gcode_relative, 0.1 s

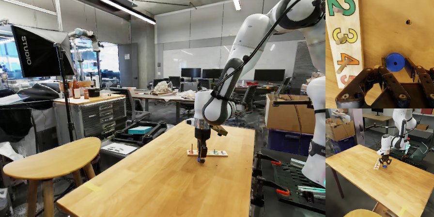R 469 61 22, 0 1 -100, -46 89 0, 37. Camera 244 809 445, 50 -84 -21, -86 -51 0

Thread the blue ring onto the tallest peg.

G91 G1 X0.2 Y-0.3 Z14.2 A0.0 B0.0 C0.0 S0.0
